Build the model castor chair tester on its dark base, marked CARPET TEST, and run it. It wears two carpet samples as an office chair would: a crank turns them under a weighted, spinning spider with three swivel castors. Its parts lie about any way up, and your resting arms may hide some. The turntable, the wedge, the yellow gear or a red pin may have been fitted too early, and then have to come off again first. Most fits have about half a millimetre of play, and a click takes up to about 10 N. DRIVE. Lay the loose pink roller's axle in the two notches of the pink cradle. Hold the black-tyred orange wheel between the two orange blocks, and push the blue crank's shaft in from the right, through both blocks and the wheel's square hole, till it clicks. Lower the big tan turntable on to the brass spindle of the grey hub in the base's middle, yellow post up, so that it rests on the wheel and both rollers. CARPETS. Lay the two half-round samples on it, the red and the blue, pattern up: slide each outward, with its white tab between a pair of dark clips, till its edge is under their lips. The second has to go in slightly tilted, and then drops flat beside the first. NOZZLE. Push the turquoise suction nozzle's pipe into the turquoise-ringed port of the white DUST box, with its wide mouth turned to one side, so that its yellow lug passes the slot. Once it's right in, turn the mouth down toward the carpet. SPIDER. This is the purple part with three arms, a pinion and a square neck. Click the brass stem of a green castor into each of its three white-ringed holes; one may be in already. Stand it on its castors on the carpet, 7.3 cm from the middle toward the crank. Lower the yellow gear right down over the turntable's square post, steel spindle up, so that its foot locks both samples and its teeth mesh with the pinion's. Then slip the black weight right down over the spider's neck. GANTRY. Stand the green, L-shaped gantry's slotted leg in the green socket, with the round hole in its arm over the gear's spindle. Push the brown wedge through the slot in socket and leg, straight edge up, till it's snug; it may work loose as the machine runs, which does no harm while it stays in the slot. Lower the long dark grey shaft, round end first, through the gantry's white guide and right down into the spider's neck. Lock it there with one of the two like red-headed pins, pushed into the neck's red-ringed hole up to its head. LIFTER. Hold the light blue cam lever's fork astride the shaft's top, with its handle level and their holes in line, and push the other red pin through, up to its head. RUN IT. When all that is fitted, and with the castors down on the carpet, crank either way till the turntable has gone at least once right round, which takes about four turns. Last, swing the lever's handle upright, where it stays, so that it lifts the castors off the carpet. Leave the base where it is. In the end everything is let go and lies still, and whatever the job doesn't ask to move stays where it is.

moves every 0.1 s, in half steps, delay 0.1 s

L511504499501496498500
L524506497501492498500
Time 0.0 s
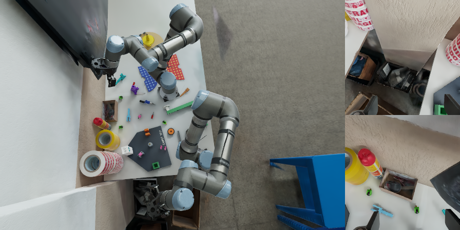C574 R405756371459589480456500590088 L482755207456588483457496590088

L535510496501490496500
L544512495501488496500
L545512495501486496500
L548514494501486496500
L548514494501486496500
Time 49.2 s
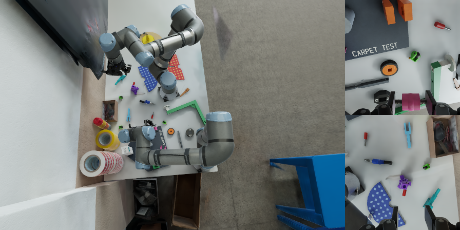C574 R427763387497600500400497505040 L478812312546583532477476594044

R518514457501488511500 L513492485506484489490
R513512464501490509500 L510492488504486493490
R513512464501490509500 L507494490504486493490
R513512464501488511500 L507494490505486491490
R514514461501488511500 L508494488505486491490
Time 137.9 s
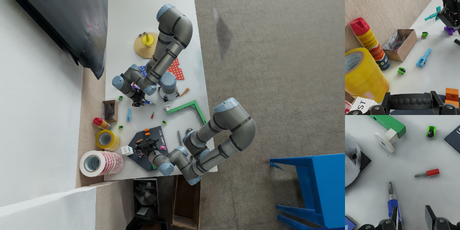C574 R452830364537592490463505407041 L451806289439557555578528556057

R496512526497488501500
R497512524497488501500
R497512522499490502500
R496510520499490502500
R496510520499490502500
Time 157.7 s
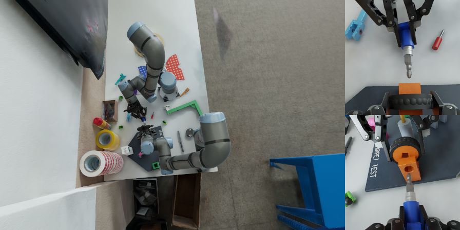C574 R451845333539569439408527472023 L458843312486587547596500529057

L500508500
L500508500
L498508499
L498508499
L498508499
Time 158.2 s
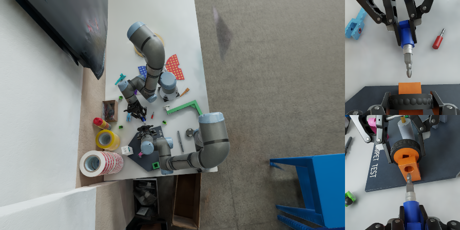C574 R451845333539569439408527472023 L458844312486587547596500529057

L500506500
L500506500
L500506500
L500508500
L500508500
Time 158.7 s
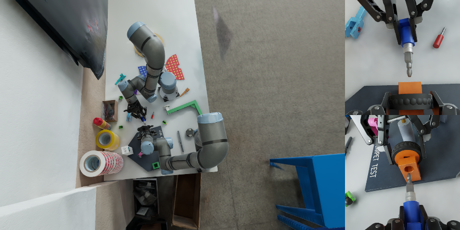C574 R451845333539569439408527472023 L458845312486587547596500529057

L500508500
L500508500
L498508499
L498506499
L498506499
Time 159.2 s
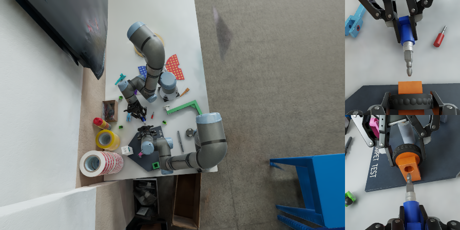C574 R451845333539569439408527472023 L458846312486587547596500529057

L500506500
L500504500
hold
hold
hold
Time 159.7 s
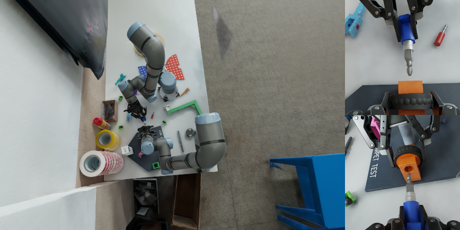C574 R451845333539569439408526472023 L458847312486587547596500529057

hold
R502500494
R502500488
R504500480
R505500477
R508500473
R509500471
R507500477
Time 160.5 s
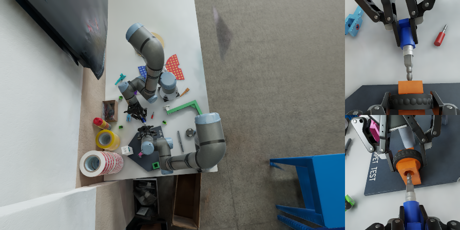C574 R452845330539569438408526472023 L458847312486587547596500529057

R506500481
R505500483
R505500485
R502500486
R503500484
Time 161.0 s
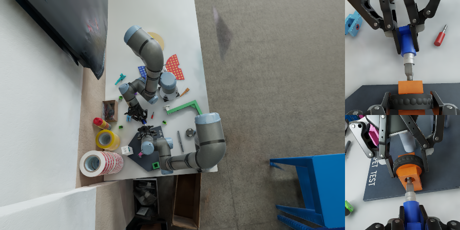C574 R453845328539569438408526472023 L458847312486587547596500529057

R503500482
R505500483
R504500487
R504500487
R504500487
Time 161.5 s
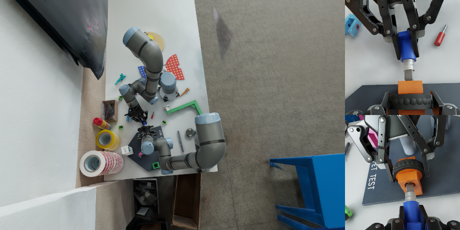C574 R453845326539569438408526472023 L458847312486587547596500529057

R504500487
R504500487
R504500489
R504500489
R503500490
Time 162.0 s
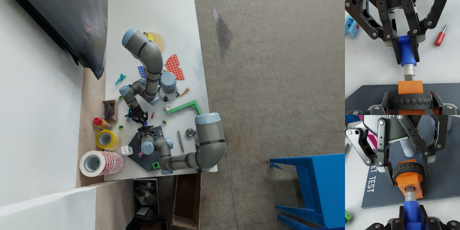C574 R454845324539569439408526472023 L458847312486587547596500529057

R502500492
R502500492
R502500492
R502500492
R502500492
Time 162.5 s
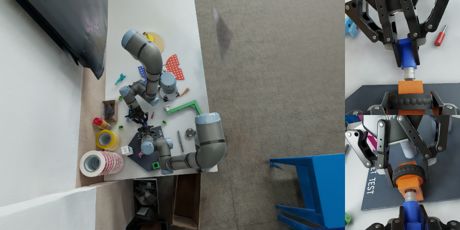C574 R454845323539569439408526472023 L458847312486587547596500529057

R502500492
R502500492
R502500492
R502500492
R502500492
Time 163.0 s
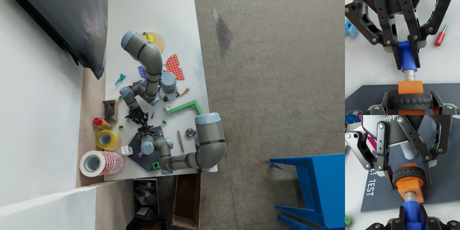C574 R454845322539569439408526472023 L458847312486587547596500529057

R500500492
R503500490
R503498490
R502498492
R502498494
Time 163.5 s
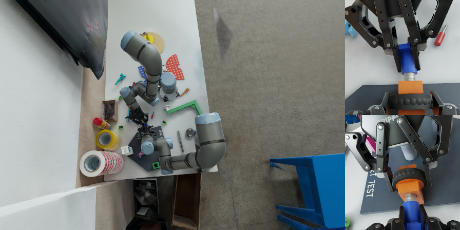C574 R455845321539569439408527472023 L458847312486587547596500529057

R501498496
hold
hold
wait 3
L500500500500500500514
L500500500500500500510
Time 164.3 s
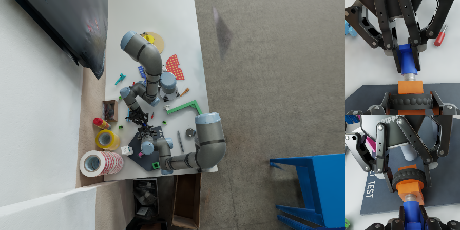C574 R455845321539569439408527472023 L457847312486587547596500529057

L500500500500500500510
L500500500500500500510
L500500500500500500510
hold
hold
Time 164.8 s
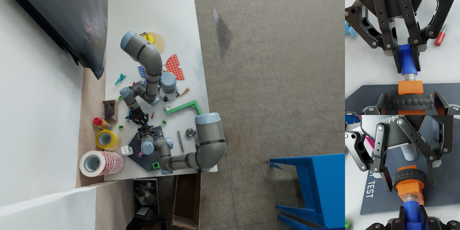C574 R455845321539569439408526472023 L457847312486587547596500529066

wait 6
L502488494
L504476489
L509446471
L514418456
L513428460
L510446469
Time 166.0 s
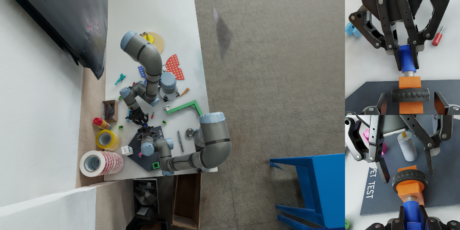C574 R455845320539569439408527472023 L458842309486587547596500529066

L507468483
L503484490
L501492496
L501496498
hold
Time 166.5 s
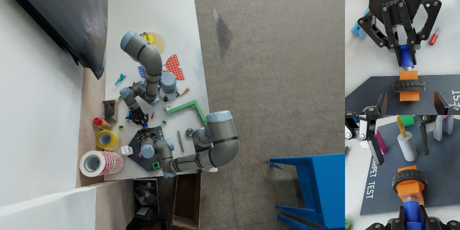C574 R455845320539569439408527472023 L459836306486587547596500529066

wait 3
R501500498
R501500496
R501500496
R502500494
R502500494
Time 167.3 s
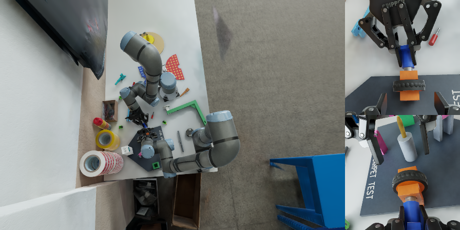C574 R455845320539569439408527472023 L459836306486587547596500529066

R502500494
R502500494
R502500492
R502498494
R502498494
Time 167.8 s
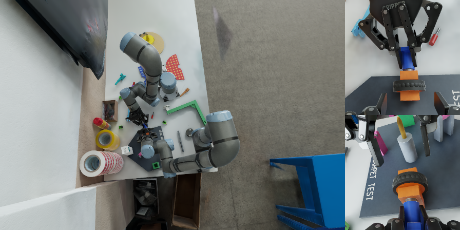C574 R455845319539569439408527472023 L459836306486587547596500529066

R502498494
R502500494
R500500494
R500500494
R500498494
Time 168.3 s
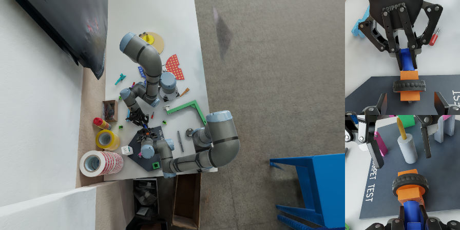C574 R456845319539569439408527472023 L459836306486587547596500529066

R499498496
hold
hold
R500500500
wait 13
R500500500500500500514
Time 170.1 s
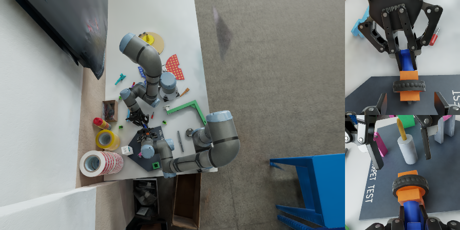C574 R456845318539569439408527472023 L459836306486587547596500529066

R500500500500500500510
R500500500500500500510
R500500500500500500510
R500500500500500500510
R499502502
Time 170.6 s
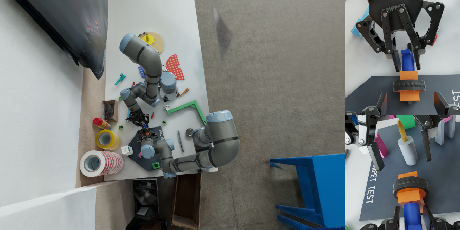C574 R456845318539568438408527471035 L459836306486587547596500529066

R499504502
R499504502
hold
hold
hold
hold
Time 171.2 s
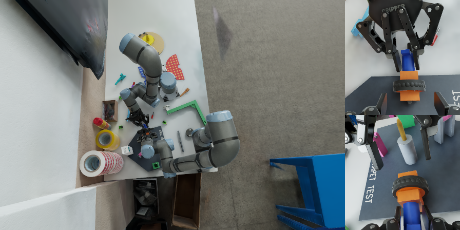C574 R456845318539569439408527472033 L459836306486587547596500529066

hold
R496492507
R492484512
R487474521
R481464528
R473452538
R467442546
R473452538
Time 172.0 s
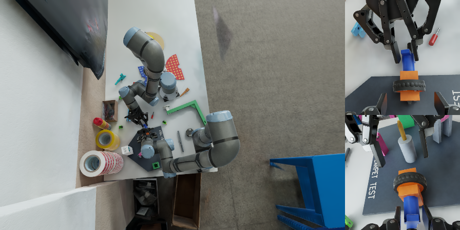C574 R454842322539569439408527472033 L459836306486587547596500529066

R481464528
R489478515
R493486508
R495492503
R497494501
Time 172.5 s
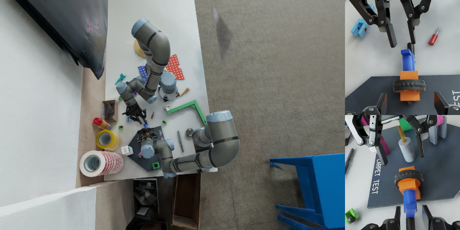C574 R451837326539569439408527472033 L459836306486587547596500529066

hold
hold
hold
hold
hold
hold
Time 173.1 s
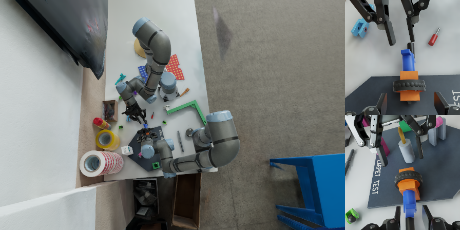C574 R451836326539569438408527472033 L459836306486587547596500529066

hold
hold
hold
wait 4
R499496510502504501512
R500492521503506503512
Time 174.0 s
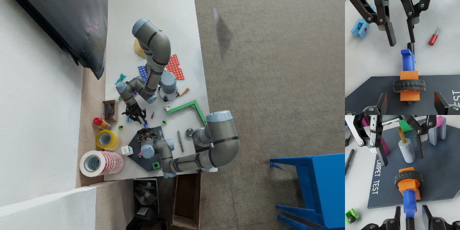C574 R451837326539569439408527472033 L459836306486587547596500529066

R501486532505510504512
R500484540507512504512
R499482544506514506507
R500482546506514506500
R500482546506514506500
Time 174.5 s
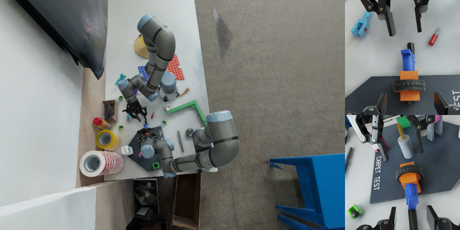C574 R451835331535571439406526477045 L459836306486587547596500529066

R499484542506512506500
R499484542507512504500
R499484542507512504500
R499484544507512504500
R498484546507514504500
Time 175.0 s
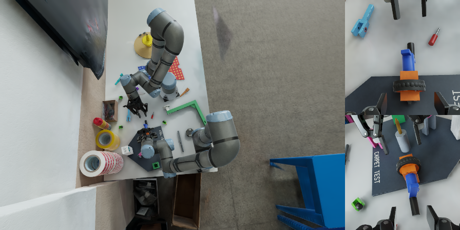C574 R451833336529574439404524483045 L459836306486587547596500529066

R500484546506514506500
R500484548506514506500
R500484548506514506500
R498488539507510504500
R498488539507510504500
